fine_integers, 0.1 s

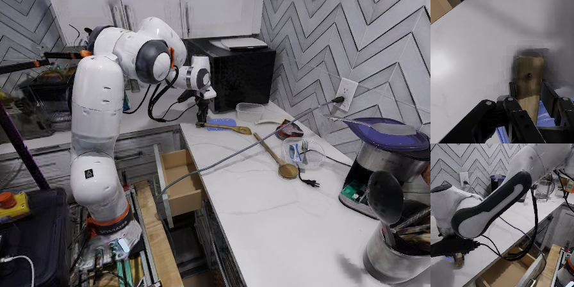R 489 361 20, -1 0 -100, 64 77 -1, 34. Camera 112 -558 582, 36 74 -57, 90 -44 -1
48935,36083,1962,-10588,-29439,111,3422

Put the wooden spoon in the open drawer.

48771,35986,1758,-10652,-29593,-42,0
